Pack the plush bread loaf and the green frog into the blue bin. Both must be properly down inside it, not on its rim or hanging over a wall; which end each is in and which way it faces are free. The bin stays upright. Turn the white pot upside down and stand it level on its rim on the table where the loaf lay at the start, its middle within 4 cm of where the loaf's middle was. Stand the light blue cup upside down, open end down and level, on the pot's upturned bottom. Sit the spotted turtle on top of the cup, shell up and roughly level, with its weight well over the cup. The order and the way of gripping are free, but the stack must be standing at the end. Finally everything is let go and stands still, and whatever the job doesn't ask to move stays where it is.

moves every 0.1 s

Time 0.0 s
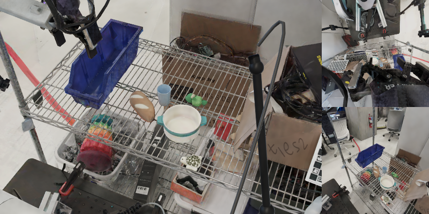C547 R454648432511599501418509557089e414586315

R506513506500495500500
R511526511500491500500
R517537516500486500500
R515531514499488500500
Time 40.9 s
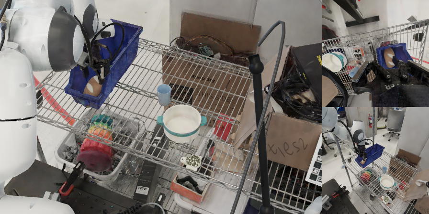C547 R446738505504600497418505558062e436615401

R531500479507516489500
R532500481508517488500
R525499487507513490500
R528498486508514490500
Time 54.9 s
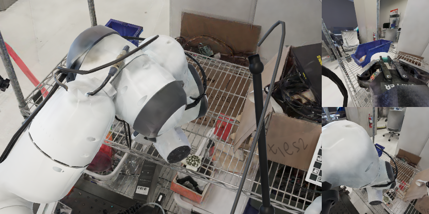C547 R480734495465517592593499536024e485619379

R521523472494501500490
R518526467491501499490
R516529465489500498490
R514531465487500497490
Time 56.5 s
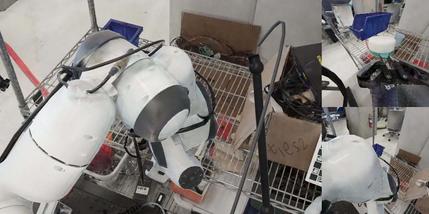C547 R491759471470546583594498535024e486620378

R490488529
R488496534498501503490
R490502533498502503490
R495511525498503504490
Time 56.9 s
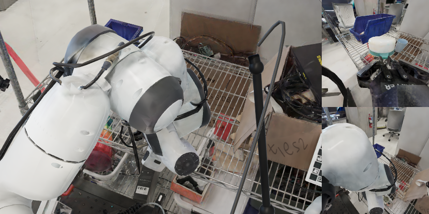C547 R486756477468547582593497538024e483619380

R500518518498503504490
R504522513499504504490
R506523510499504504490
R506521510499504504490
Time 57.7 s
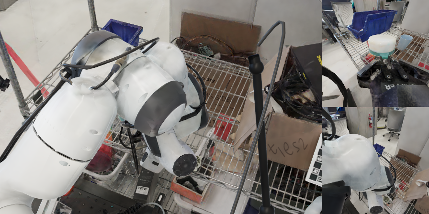C547 R485763479468547582593499537024e485625383

R506515508500503502490
R506513508500503502490
R505510508500503502490
R505509507500503502490
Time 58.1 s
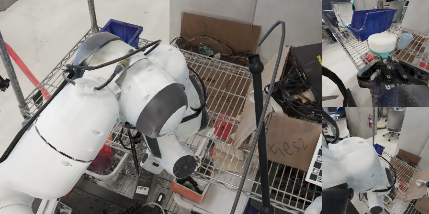C547 R486764479468547582593499537024e485626384

R505509507500503502490
R505509507500503502490
R504508507
R503506505
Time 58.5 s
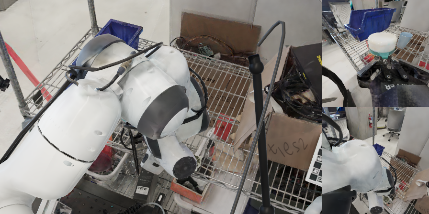C547 R487766481469547583594500535024e486628384

R502503503
hold
hold
R499498500
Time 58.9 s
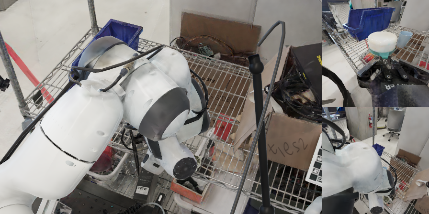C547 R487767481469547583594500535024e487629385

R499498500
R499498499
R500498499
R500498499
R500498499
R500498499
R500498499
R500498499500499499533
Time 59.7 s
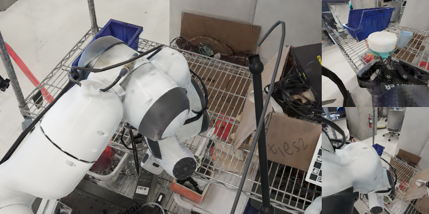C547 R487767481469547583594501534024e486629385

R500498499500499499533
R500498499500499499533
R499498499500499500524
R499499499500499500515
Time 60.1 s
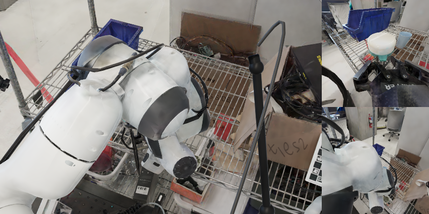C547 R487766482469547583594500534050e486629385

R498500498499499500506
R498501498
R498501498
R498500498
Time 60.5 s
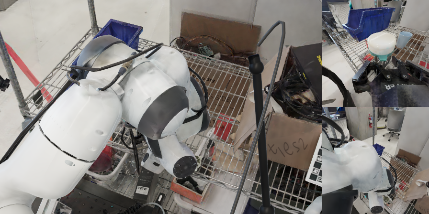C547 R487766482469547583594500535057e486629385

R499500498
hold
hold
hold
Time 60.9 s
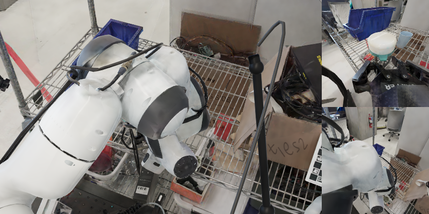C547 R487767481469547582594501535057e486628385

hold
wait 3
R504484491500500499517
R508469481500499497517
R508466485497494492515
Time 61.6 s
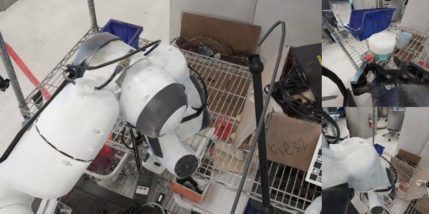C547 R488764479468549581593499537072e485625384

R507467491495490488506
R504472500494487484500
R500478505493485482500
R497483508492484482500
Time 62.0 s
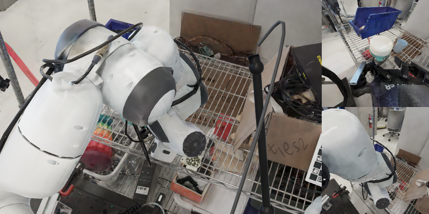C547 R490755478467559574586487549075e479616382

R497486508492484482500
R500488510492485481500
R502490511493485481500
R504492513493485481500
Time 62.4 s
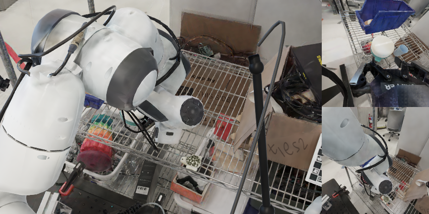C547 R490750480468572562573477564075e471611384

R504494514493485482500
R504497515493485482500
R504499516493484482500
R504502517493484482500
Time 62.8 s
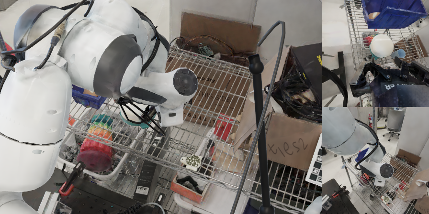C547 R491748483473581552558470576075e465609387

R505504518492484482500
R505506519492484482500
R505508520492484482500
R506510520492484482500
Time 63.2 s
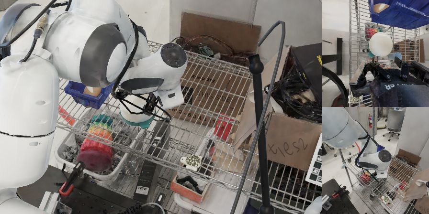C547 R492746488482589541538468587075e458609391

R506513520492484482500
R508515520492484482500
R508517520492484481500
R509518520491484481500
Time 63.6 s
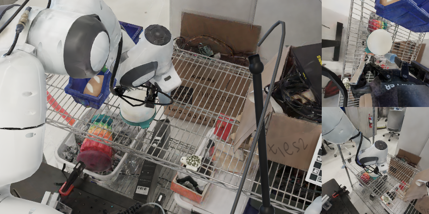C547 R493744494496595531515470594075e449611396

R509519520491484481500
R509518521491483481500
R510518521491483481500
R511518520490483481500
